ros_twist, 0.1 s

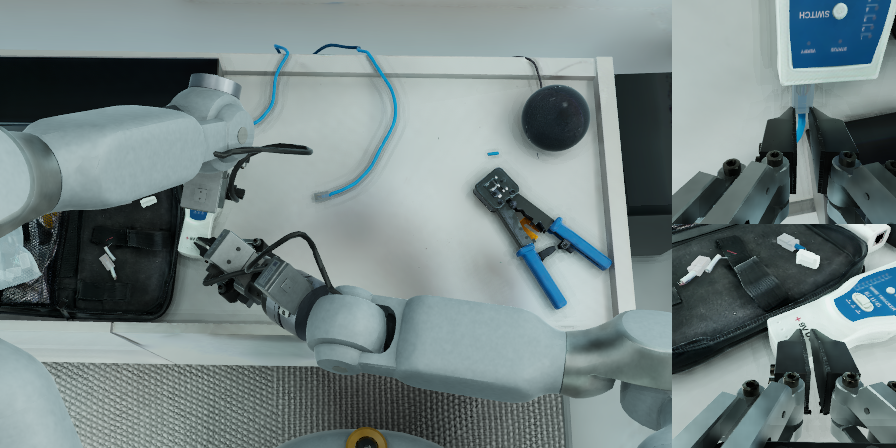R 415 245 32, 48 71 -52, 83 -56 0, 7. L 551 226 27, 25 11 -96, 13 98 15, 11. Camera 156 47 1091, 27 0 -96, 2 -100 0

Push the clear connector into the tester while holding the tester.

right_twist: {linear: {x: 0.000, y: 0.000, z: 0.000}, angular: {x: 0.02, y: -0.04, z: -0.01}}
right_gripper: {position: 0.008}
left_twist: {linear: {x: -0.008, y: 0.002, z: 0.001}, angular: {x: 0.00, y: 0.00, z: 0.00}}
left_gripper: {position: 0.000}
